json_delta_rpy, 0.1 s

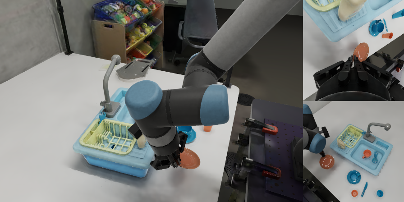R 381 134 128, -19 -31 -93, -39 -84 36, 5. Camera 282 541 642, 31 -75 -59, -92 -39 0

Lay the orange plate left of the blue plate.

{"arm": {"position": {"x": -0.1, "y": 0.2, "z": -6.0}, "rotation": {"roll": -0.7, "pitch": 0.5, "yaw": 1.5}, "grip": 0.00}}
